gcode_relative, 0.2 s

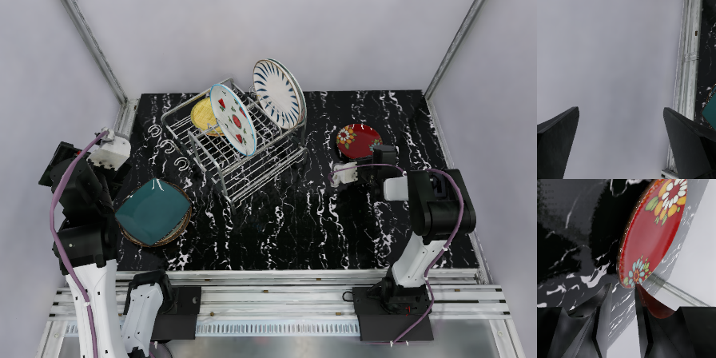R 432 -306 43, 76 14 -64, 63 11 77, 20. L 210 429 361, 84 47 -26, 14 -66 -74, 86. Camera -169 11 963, 50 1 -86, 0 -100 -1

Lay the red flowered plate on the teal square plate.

T1 G91 G1 X5.4 Y1.1 Z-5.2 A-0.4 B0.5 C0.0 S20.1
T2 G91 G1 X0.0 Y0.0 Z0.0 A0.0 B0.0 C0.0 S86.6
